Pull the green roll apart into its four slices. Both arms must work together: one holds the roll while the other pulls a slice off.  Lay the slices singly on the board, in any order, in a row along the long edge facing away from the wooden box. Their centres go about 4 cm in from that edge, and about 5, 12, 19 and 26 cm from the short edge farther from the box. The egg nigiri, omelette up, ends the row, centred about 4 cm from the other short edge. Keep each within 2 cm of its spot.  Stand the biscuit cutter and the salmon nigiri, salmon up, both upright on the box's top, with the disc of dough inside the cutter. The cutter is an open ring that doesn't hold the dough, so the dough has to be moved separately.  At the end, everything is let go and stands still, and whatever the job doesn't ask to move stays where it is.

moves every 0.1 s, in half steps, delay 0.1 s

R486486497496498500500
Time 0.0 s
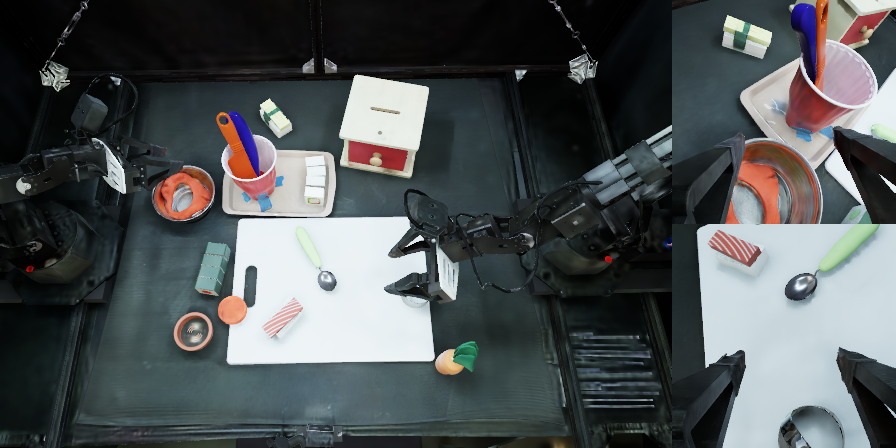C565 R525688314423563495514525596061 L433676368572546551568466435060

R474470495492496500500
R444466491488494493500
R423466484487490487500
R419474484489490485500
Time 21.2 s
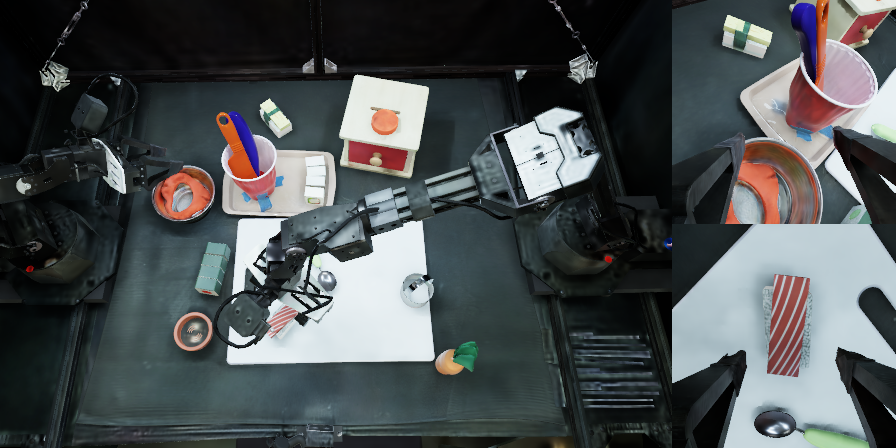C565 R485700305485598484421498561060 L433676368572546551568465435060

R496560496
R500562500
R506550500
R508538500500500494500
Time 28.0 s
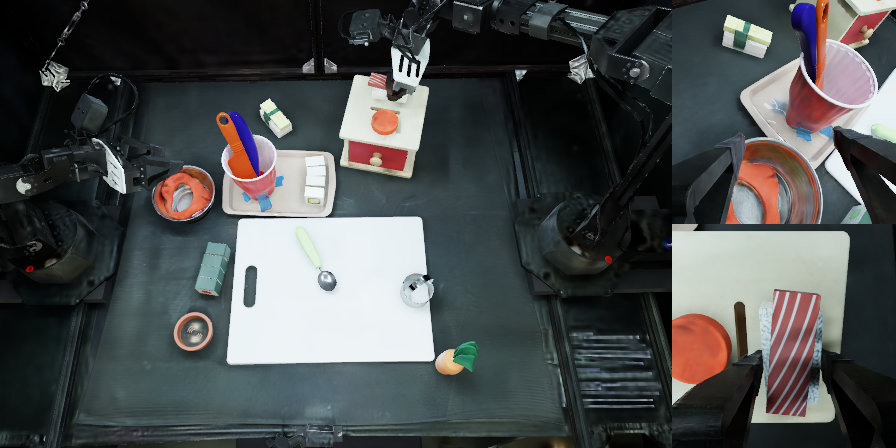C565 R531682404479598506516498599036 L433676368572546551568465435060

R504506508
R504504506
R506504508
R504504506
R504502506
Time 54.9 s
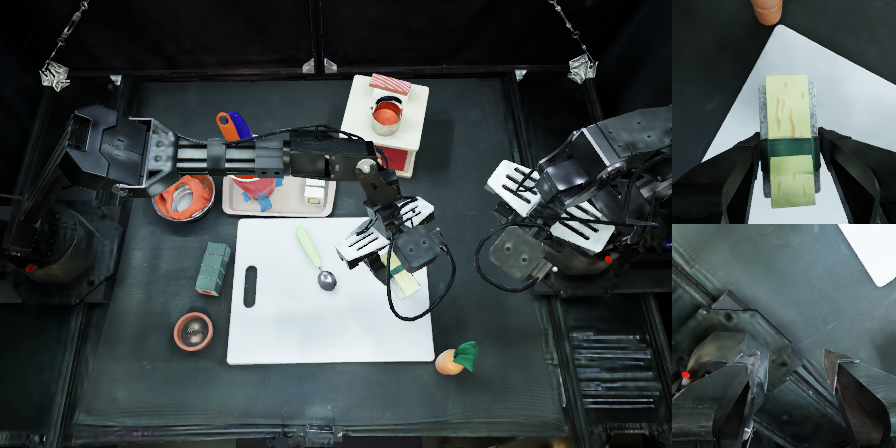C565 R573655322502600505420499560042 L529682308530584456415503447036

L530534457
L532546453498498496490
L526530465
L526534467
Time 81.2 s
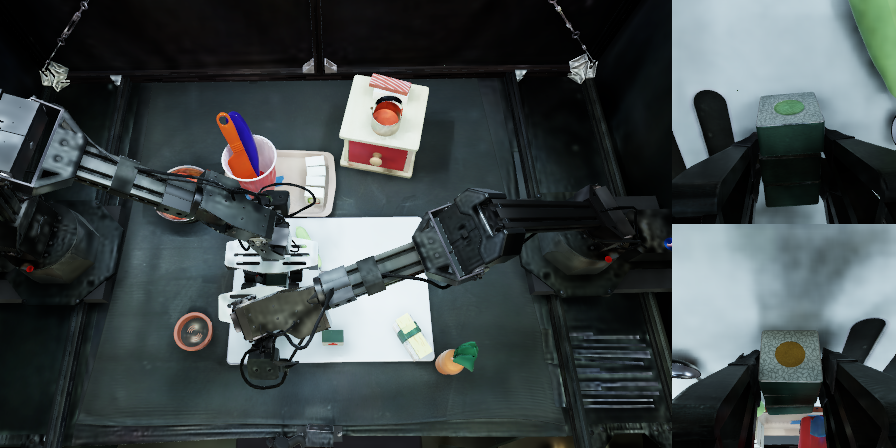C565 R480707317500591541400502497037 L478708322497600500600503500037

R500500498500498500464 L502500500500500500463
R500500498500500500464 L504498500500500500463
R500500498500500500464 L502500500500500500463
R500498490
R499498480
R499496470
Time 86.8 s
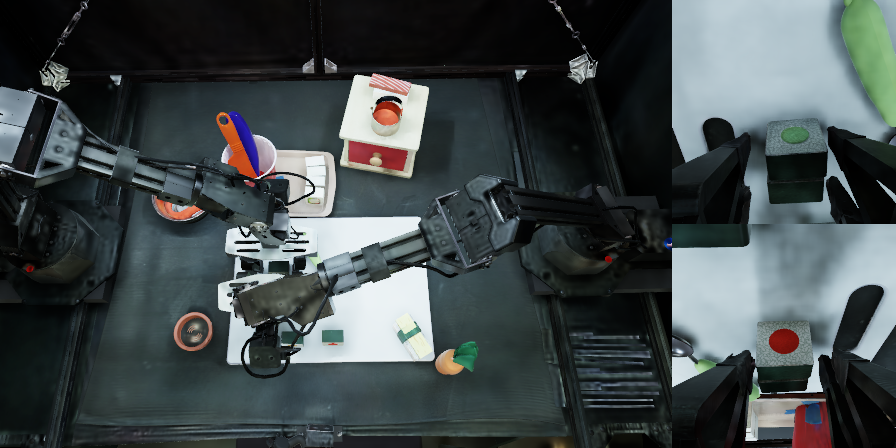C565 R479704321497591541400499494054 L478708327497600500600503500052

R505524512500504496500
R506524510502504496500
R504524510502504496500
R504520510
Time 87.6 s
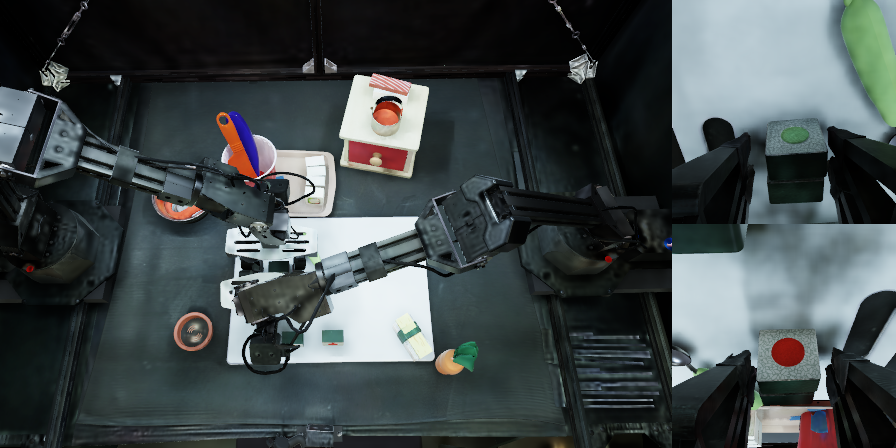C565 R480707323500591542400501496054 L478708327497600500600503500052

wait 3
R500500498500500500460 L500500498500500500460
R500500500500500500460 L500500498500500500460
R498498498500500500460 L500500498500500500460
R500500500500500500464 L500500500500500500463
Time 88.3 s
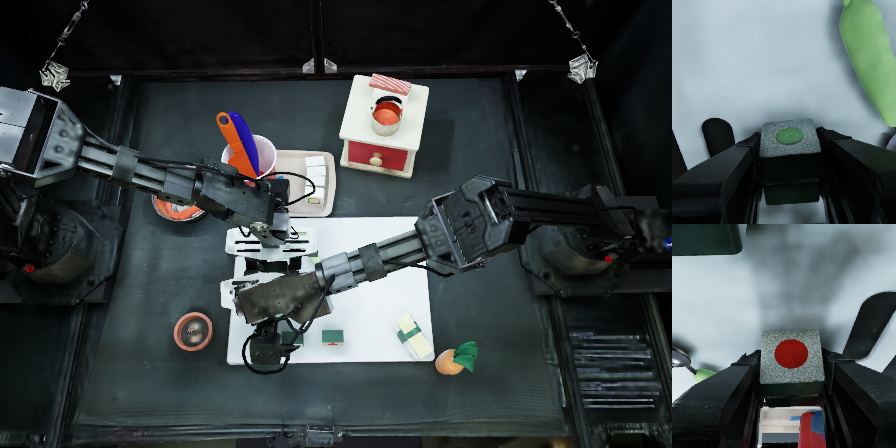C565 R479707323500591542400501497037 L478708327497600500600503500037

R500500500500500500464 L500500500500500500463
R500498500500500500464 L500500500500500500463
R498498490 L500500500
R499498482
R499496472
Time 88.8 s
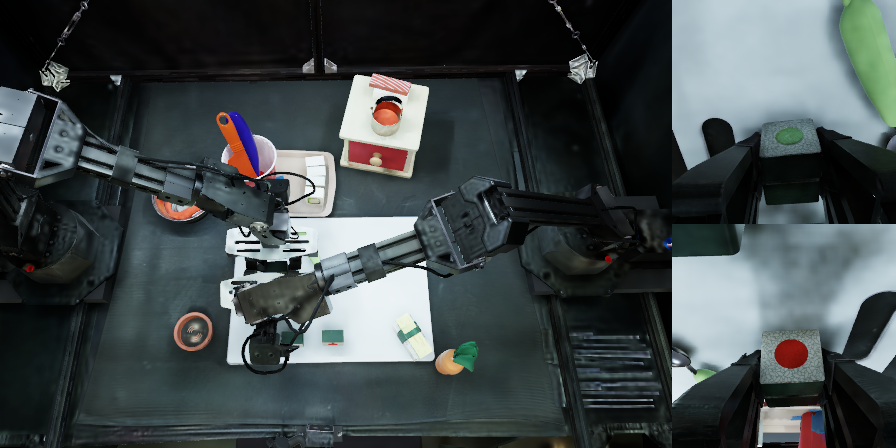C565 R479707323500591542400502498037 L478708327497600500600503500037

R502498466
R502496458
R500494452
R501494444498494502490 L500500504
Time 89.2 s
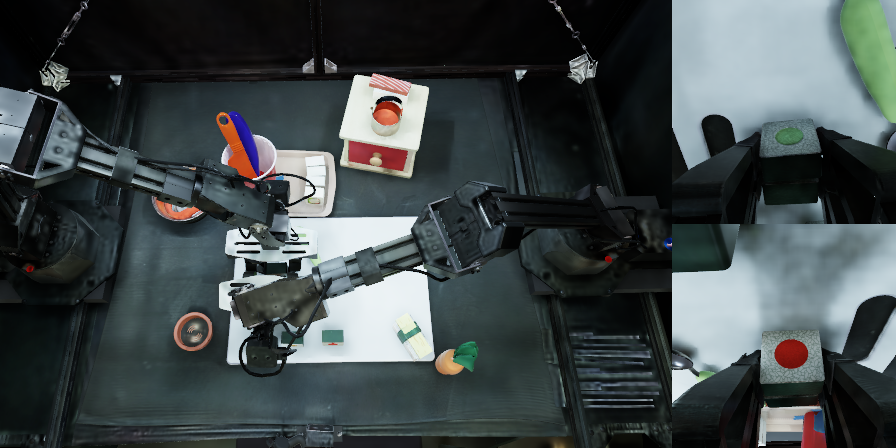C565 R479707322502590543400502500037 L478708326497600499600503499037

R503494440498494502490 L500500506
R503494440498494502490 L500502506
R502496456
R511482470 L498500496
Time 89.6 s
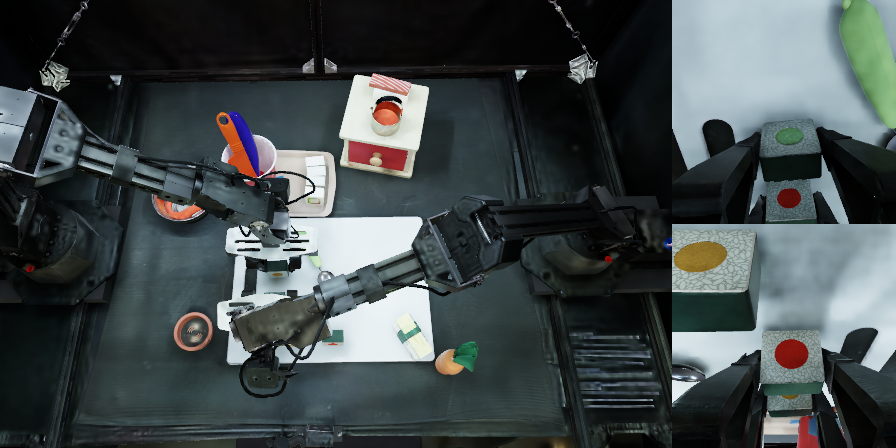C565 R479706313500591542400501496037 L478708328497600500600503500037

R525468477 L498500496
R551460480 L498502496
R567450483 L498500496
R559456487
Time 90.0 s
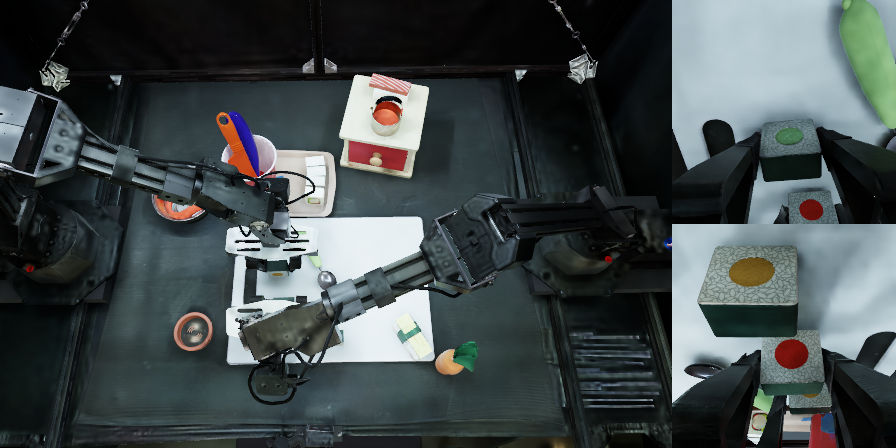C565 R487703311501590543400502498037 L478708328497600500600503500037

R562460491 L498484496
R572464495498498502490 L496468496
R562466493 L496464496
R566466491 L483466479
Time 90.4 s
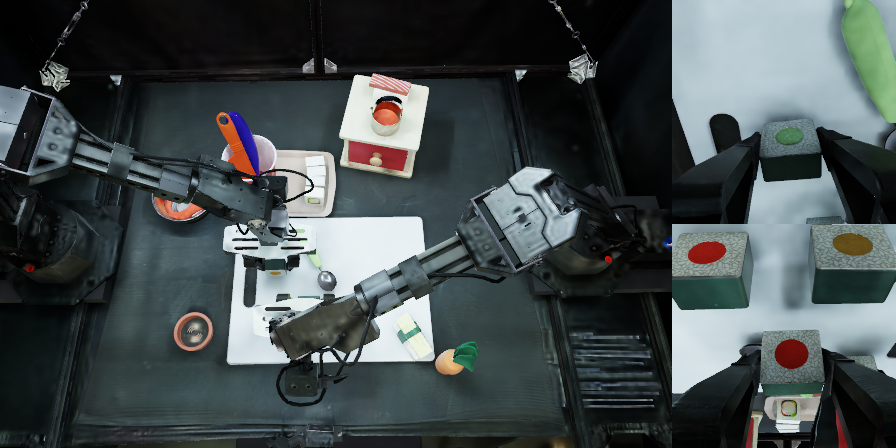C565 R497699311500591542400502497037 L477705328497600500600503500037

R574466493 L468470460
R564470493 L464478458
R567472483 L469488444500500500490
R575476475498498500490 L473494433
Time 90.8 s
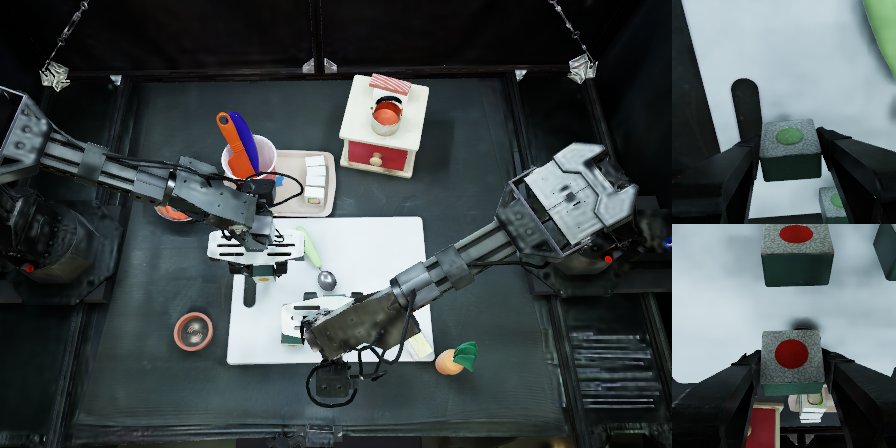C565 R508694310500591542400501497037 L472700321498600499600502501037

R563478475 L481496439
R556484459 L489500435
R553492446 L495500430500498502490
R546496448 L497502440
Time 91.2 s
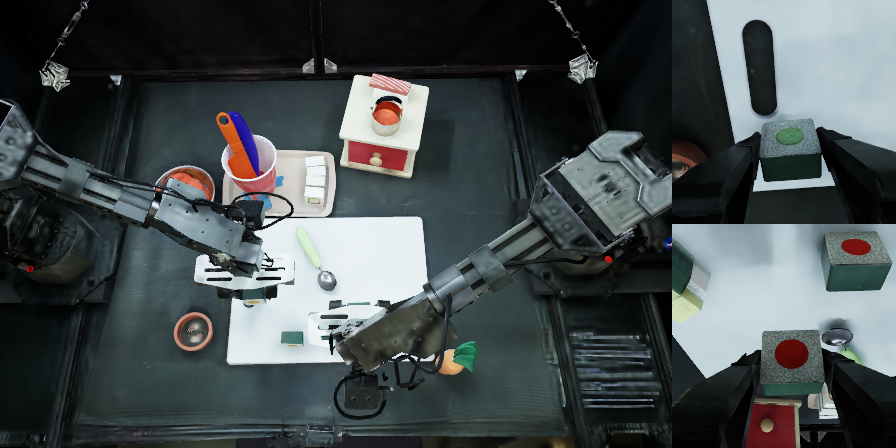C565 R518692304499591542400501497037 L469699310498600499600502502037

R534518462500496500490 L501508436
R521538479 L503516444
R515546489 L502518448
R514546493 L504514456
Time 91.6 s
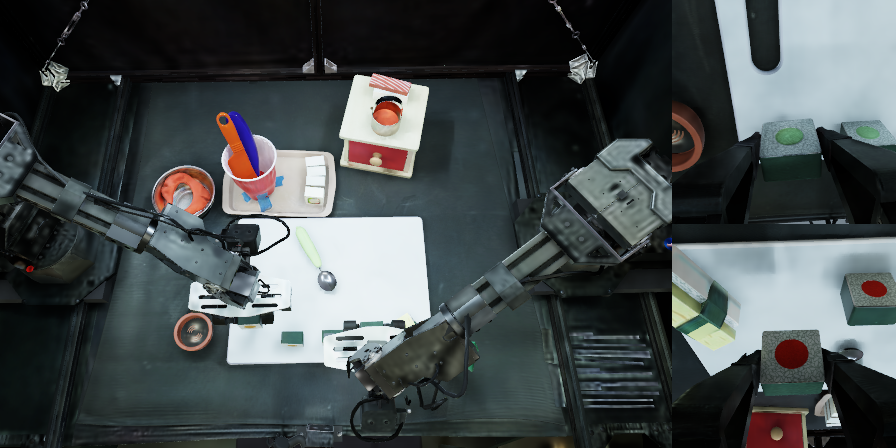C565 R521696299497591541400499496037 L469700300497600499600503501037

R512542495 L503520472
R510538496 L505526486
R510534498 L504528492
R510532500 L504528494
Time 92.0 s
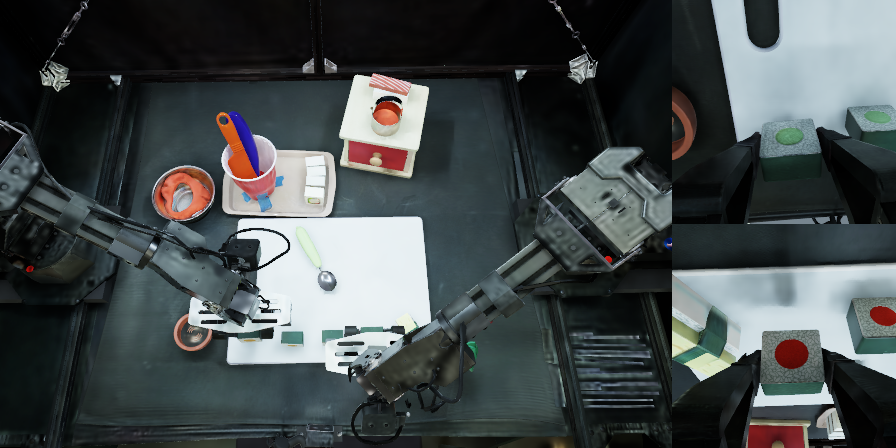C565 R521701298497591541400499495037 L469703297498600499600502501037

R510528500 L500526494
R510528500 L498526494
R510528500 L496528496
R512526501 L494526496
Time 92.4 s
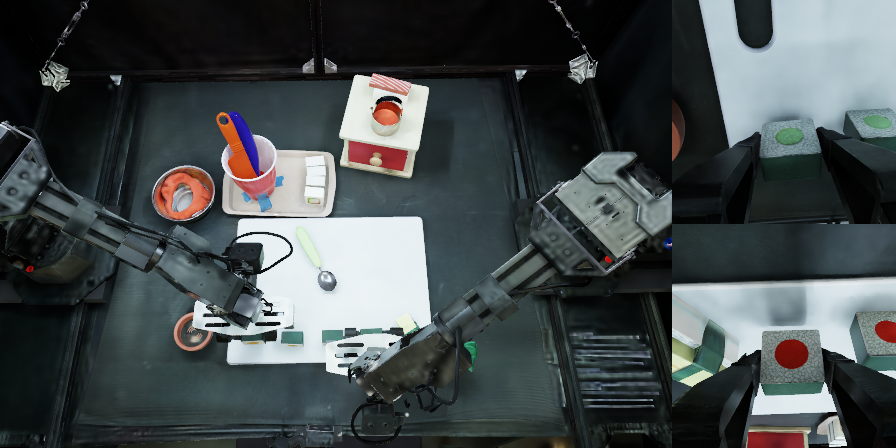C565 R521704298497591541400499495037 L470705296498600499600502501036

R512520501 L494520498
R510514500 L494516498
R510512500 L492514500
R510512500 L492514498
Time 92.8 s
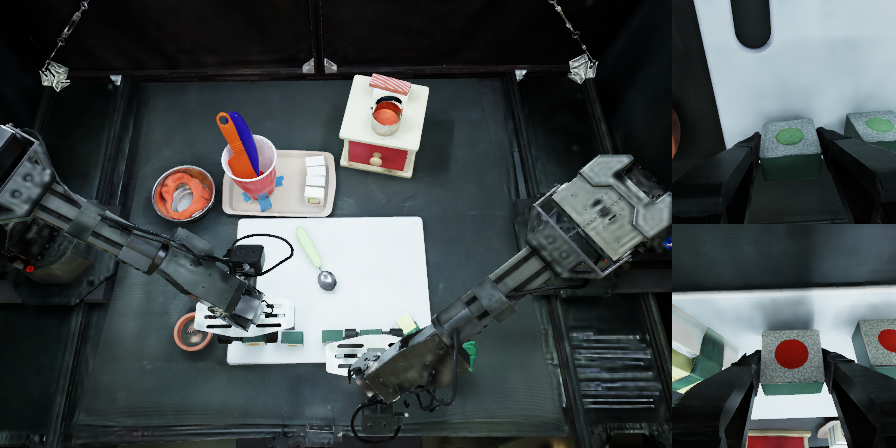C565 R521705298497591541400499495037 L470707296498600499600502501036

R510512500 L494512500
R508508500 L498506500
R506504500
hold
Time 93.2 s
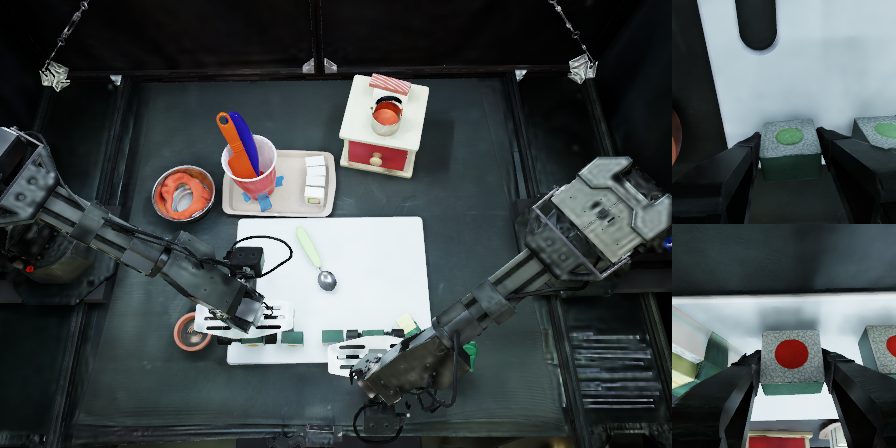C565 R522706298498591541400500495037 L469708296497600499600503501036

hold
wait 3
R500498500500498500514 L500500500500498500514
R500500500500498500513 L500498500500500500513
R500498498500500500511 L500500500500500500510
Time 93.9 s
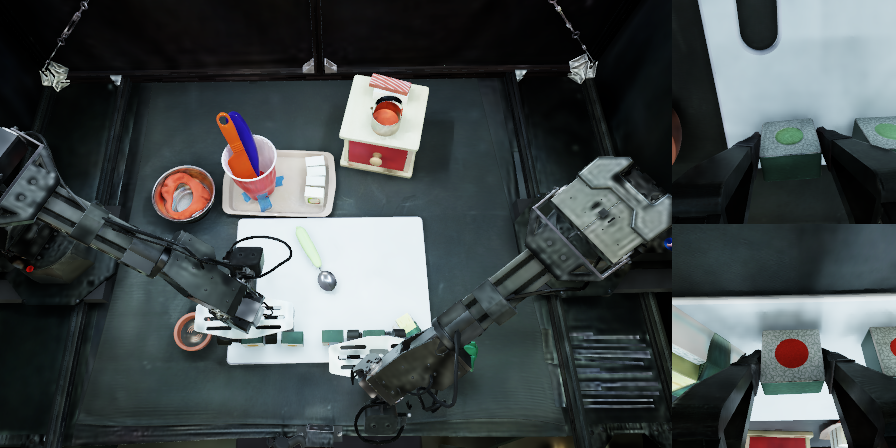C565 R523706298498591542400500495047 L469708296497600499600503502047

hold
hold
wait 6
R498476500 L500478500
R498454498 L500454500
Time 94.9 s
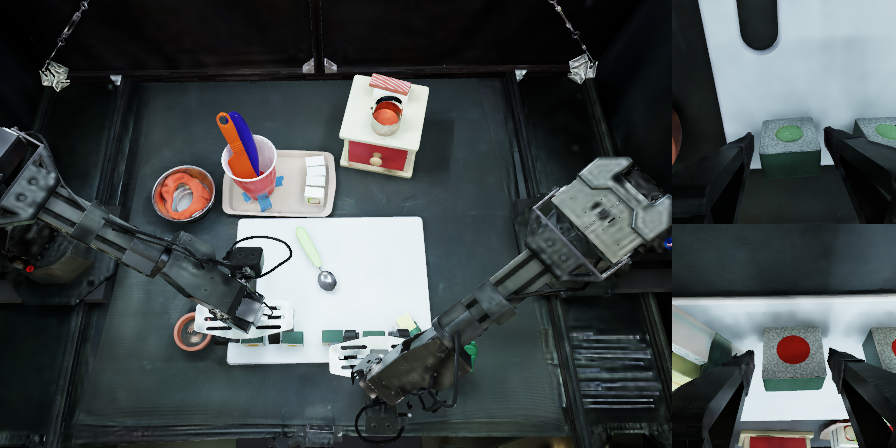C565 R523706298499591542400501495049 L469708296496600500600504502047

R496414496496506502500 L500416502502506496500
R495380488490514504500 L502384502504514494500
R514372507486520503500 L487374517508522494500
R531374527484524505500 L471378531510524494500
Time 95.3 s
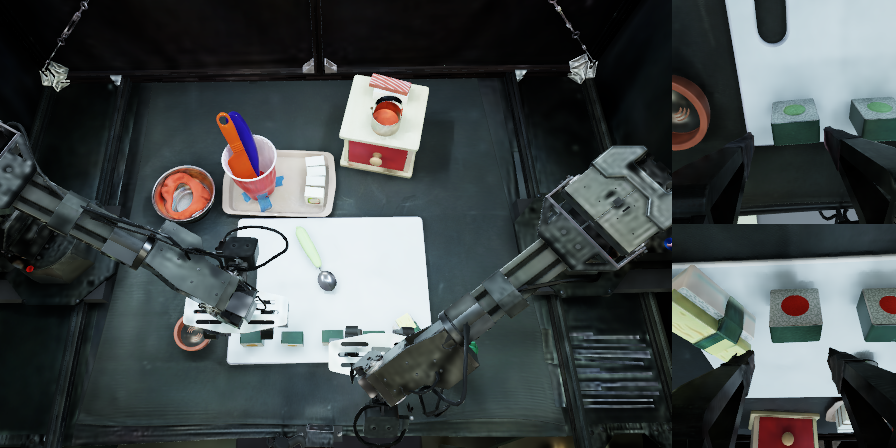C565 R525691297503592540400502501049 L466694297495600503600505495047

R542404548486524505500 L460404542510522494500
R551438560490522504500 L456430544508520494500
R555456561492518502500 L448448548508518496500
R557468563492518502500 L446462552508516496500
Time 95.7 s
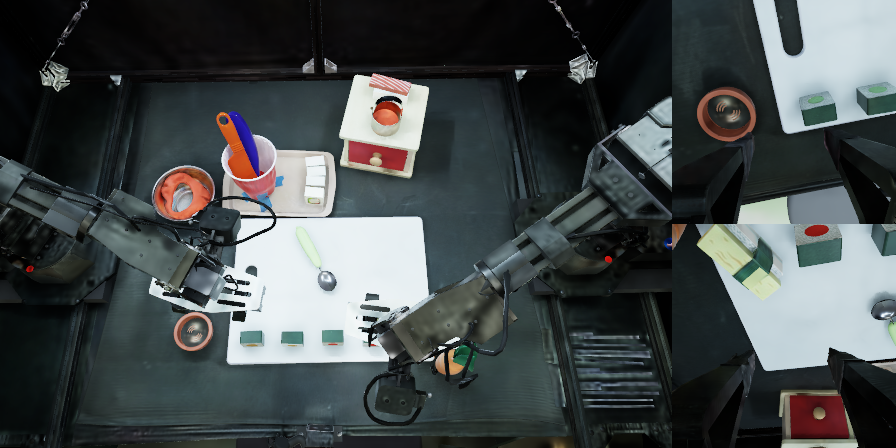C565 R533678304505594533401501513049 L459680304498600509598504483047

R553478559492518502500 L448472550508516496500
R548484552494516502500 L456480548508514496500
R538488544494514502500 L464484542506510498500
R527494527496508502500 L479488529504506498500
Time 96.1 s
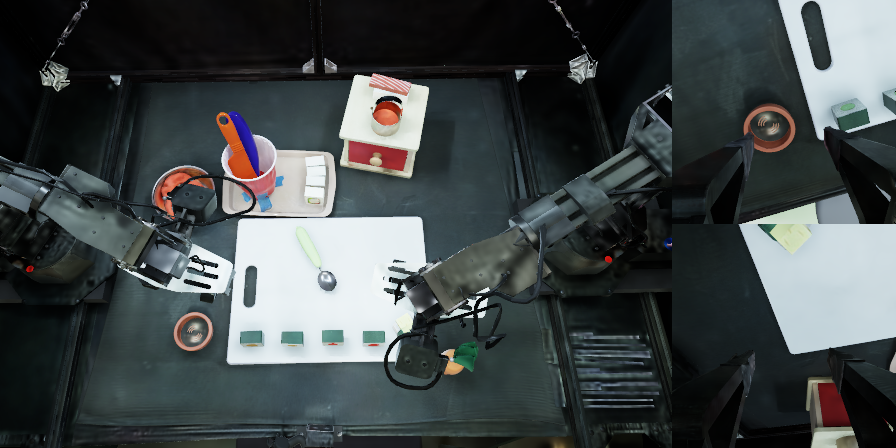C565 R542675313507596528402500521049 L450676311500599513596503474047

R521502523496508502500 L483498525504504498500
R519506523496508502500 L483504523504504498500
R519508523498508502500 L485506521504506498500
R515508521498508502500 L489504520
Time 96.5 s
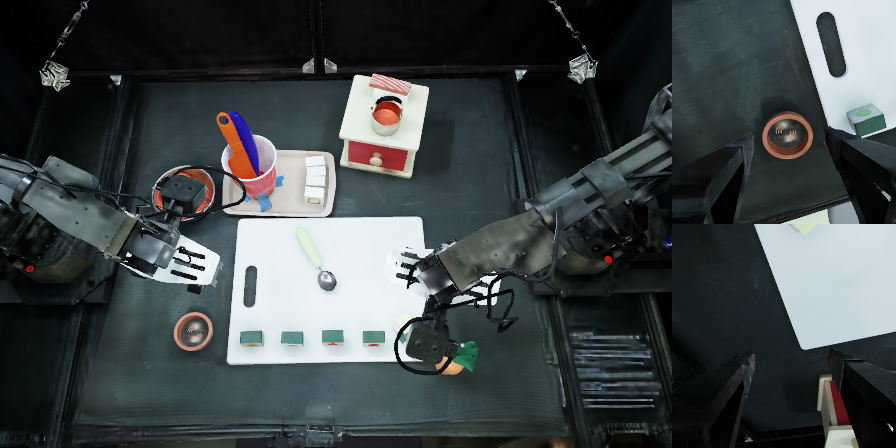C565 R545675316506596526403500524049 L447676314501599515596503471047

R515508519498508500500 L491506518
R513506519498508500500 L491506518502504498500
R513506519498506500500 L491504518
R513508517498506500500 L491504518504504498500
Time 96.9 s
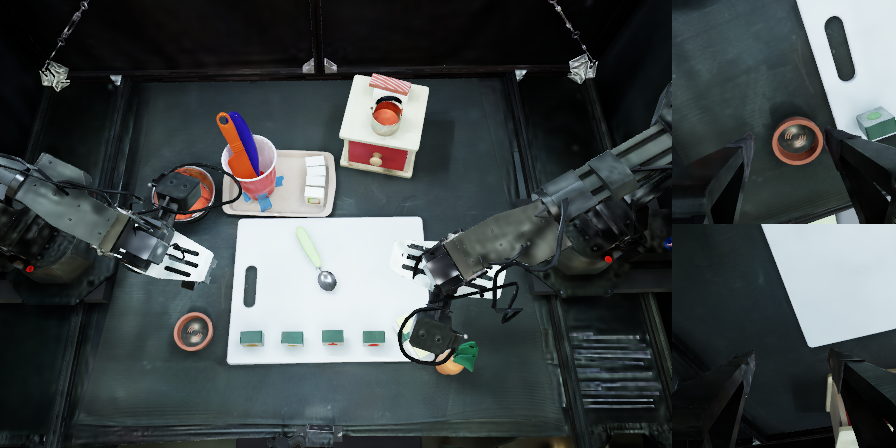C565 R547676318507597525404500527049 L445677315502599515595503469047

R509506512 L495502514
R506504508 L498502510
R504504506 L502500506
R504504506 L502500506
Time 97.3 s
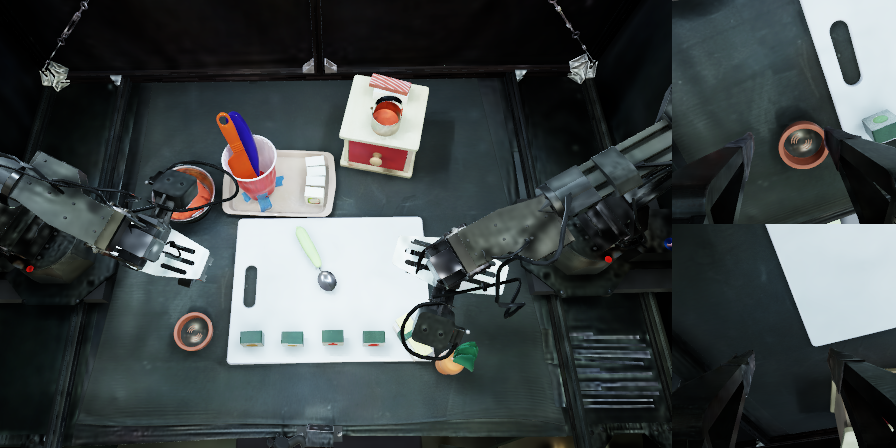C565 R548677318507597525404500528049 L444678317503599517595503468047

R502504506 L502500506
R504504506 L502500504
R502502506
R502500504
hold
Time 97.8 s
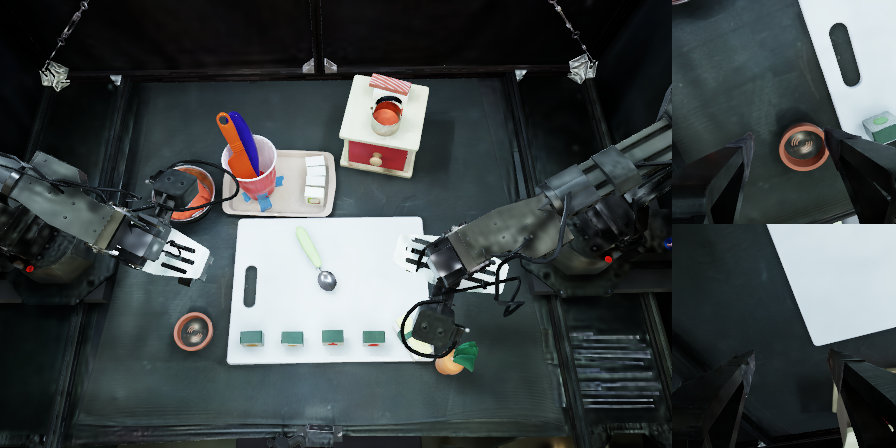C565 R548677319507597524404500529049 L444678317503598517595503468047

hold
hold
hold
hold
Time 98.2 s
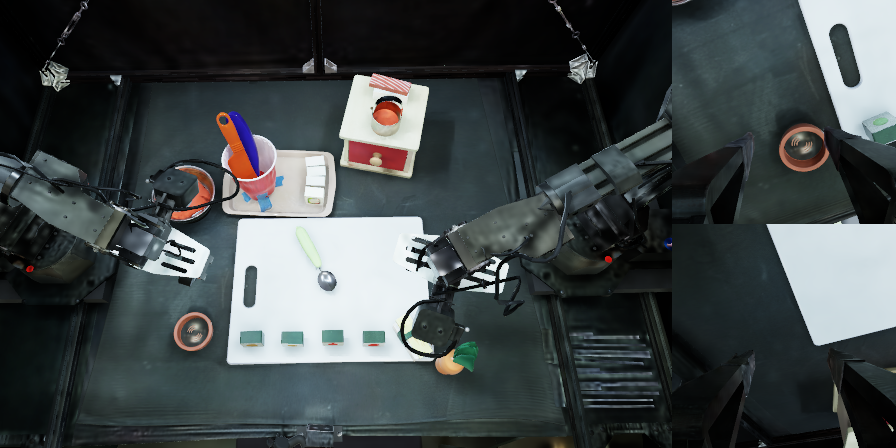C565 R548677319507597524404500529049 L444678317503598517595503468047

hold
hold
hold
hold
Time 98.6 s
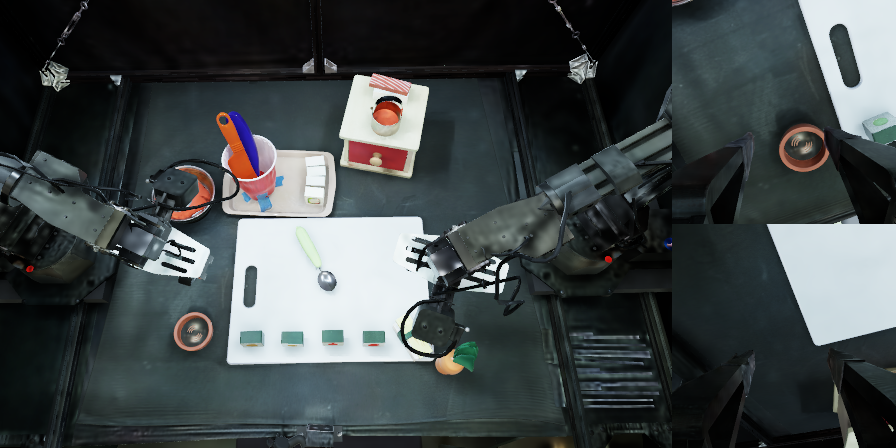C565 R548677319507597524404500529049 L444678317503598517595503468047

hold
hold
hold
hold
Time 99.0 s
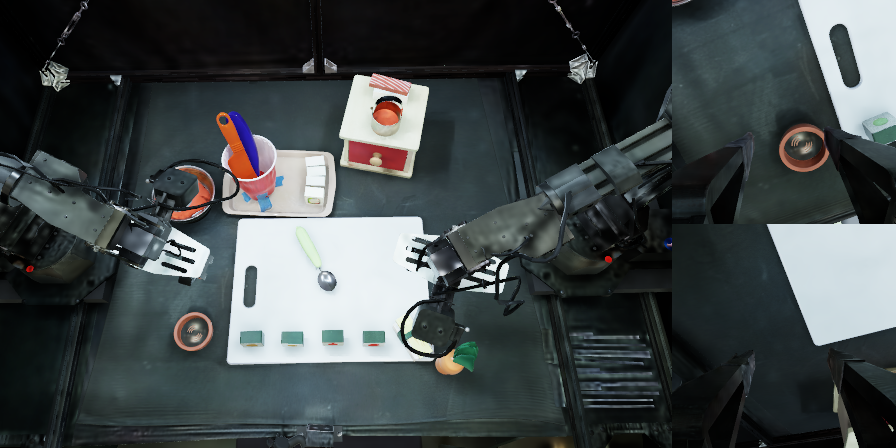C565 R548677319507597524404500529049 L444678317503598517595503468047

done
